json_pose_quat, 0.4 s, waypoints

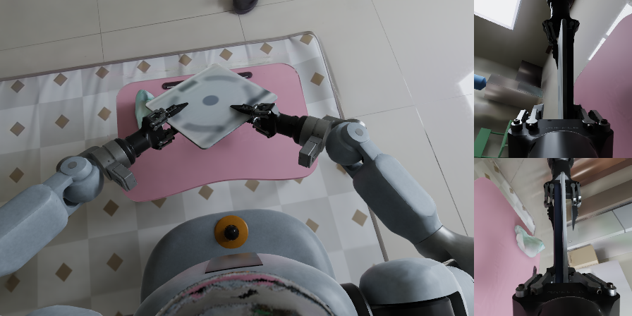R 475 -57 191, 53 81 -25, 41 1 91, 16. L 481 66 203, 54 -81 -24, -41 0 -91, 45. Camera 83 -4 1015, 30 -5 -95, -15 -99 0
{"right": {"position": [0.475, -0.057, 0.191], "rotation": [0.073, 0.355, 0.707, 0.607], "gripper": 0.016}, "left": {"position": [0.481, 0.066, 0.203], "rotation": [0.074, -0.354, 0.702, -0.614], "gripper": 0.045}}

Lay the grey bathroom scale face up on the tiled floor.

{"right": {"position": [0.477, -0.057, 0.196], "rotation": [0.073, 0.358, 0.701, 0.613], "gripper": 0.000}, "left": {"position": [0.457, 0.099, 0.211], "rotation": [0.075, -0.355, 0.702, -0.613]}}
